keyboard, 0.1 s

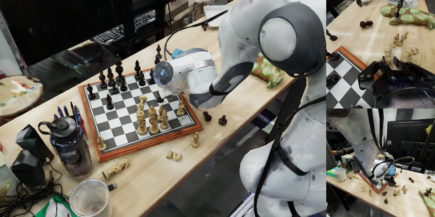R 129 773 811, 39 71 59, 83 1 -56, 37. Camera 798, 0 74 67, 100 0 0

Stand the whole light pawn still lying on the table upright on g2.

> x1
